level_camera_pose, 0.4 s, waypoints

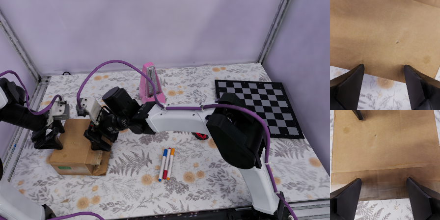R -233 602 384, -86 51 5, 7 2 100, 70. L -355 604 387, 59 79 14, 23 0 -97, 59. Camera 717, 0 77 64, 100 1 0
R442651346414551505507502600070 L411651347559579514523500403059

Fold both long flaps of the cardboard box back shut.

R443655347408540505506500600070 L410654347556582513523500403060
